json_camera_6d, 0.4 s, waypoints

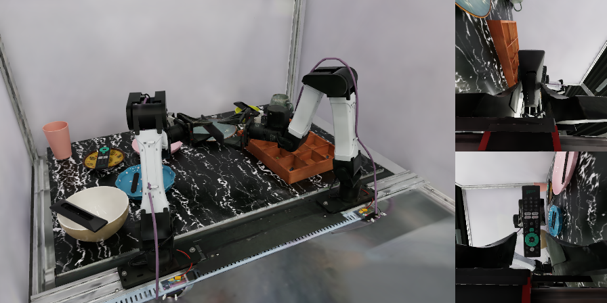R -15 -69 1198, -95 -16 27, 0 86 51, 66. L -71 -80 1219, 78 -31 54, 0 -87 -50, 44. Camera 705, 0 -86 -51
{"right": {"position": [-0.015, -0.069, 1.198], "rotation": [0.316, -0.482, 0.817, 0.003, 0.861, 0.508], "gripper": 0.066}, "left": {"position": [-0.071, -0.080, 1.219], "rotation": [-0.622, -0.387, 0.681, -0.004, -0.868, -0.497], "gripper": 0.044}}

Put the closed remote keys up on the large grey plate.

{"right": {"position": [-0.028, -0.069, 1.198], "rotation": [0.334, -0.476, 0.813, 0.007, 0.864, 0.503], "gripper": 0.067}, "left": {"position": [-0.071, -0.080, 1.219], "rotation": [-0.622, -0.388, 0.680, -0.004, -0.867, -0.499], "gripper": 0.028}}
